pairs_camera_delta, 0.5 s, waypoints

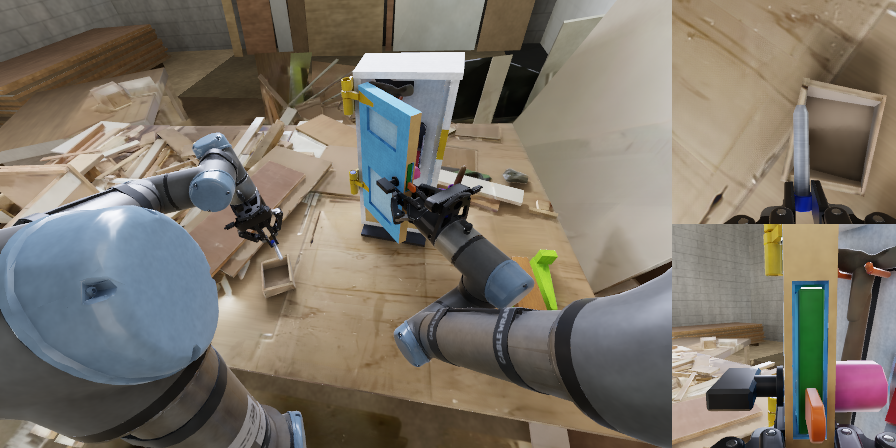R 145 -87 642, -46 -63 63, 88 -41 23, 25. L -182 50 794, 29 72 63, -87 48 -14, 15. Camera 734, -10 -67 -74

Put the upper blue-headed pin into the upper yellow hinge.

R: position x=+0 y=+0 z=+0 grip=-25 | L: position x=+43 y=-132 z=-93 rotation rx=+24.6 ry=+28.9 rz=+4.1 grip=-15
